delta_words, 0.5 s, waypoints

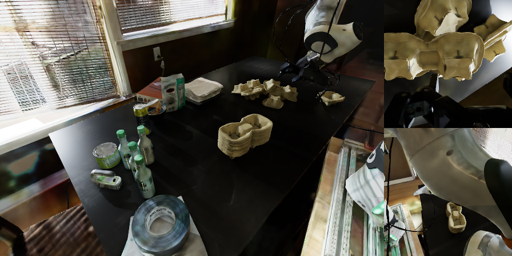R 470 381 944, -30 73 62, -93 -37 -2, 83. Camera 540, -2 58 81, 100 4 0

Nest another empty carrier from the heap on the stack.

R right 6 down 19 away 21 tipaway 1 tipleft 1 close 1
